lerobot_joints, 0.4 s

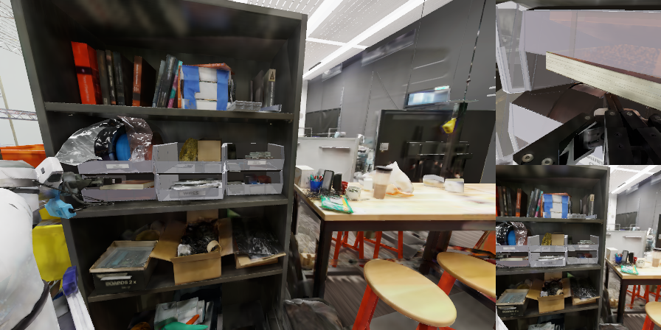R joints -5 -75 88 -158 -21 169 96, 421 -278 99, 13 -97 -21, 98 16 -15, 0. Camera -356 -54 291, 53 -82 -20, -84 -54 0
{"j1.pos": -4.9, "j2.pos": -75.0, "j3.pos": 88.0, "j4.pos": -157.6, "j5.pos": -20.8, "j6.pos": 169.4, "j7.pos": 96.5, "grip.pos": 0}

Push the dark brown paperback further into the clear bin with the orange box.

{"j1.pos": -6.3, "j2.pos": -75.2, "j3.pos": 89.0, "j4.pos": -156.8, "j5.pos": -20.7, "j6.pos": 170.9, "j7.pos": 97.0, "grip.pos": 0}
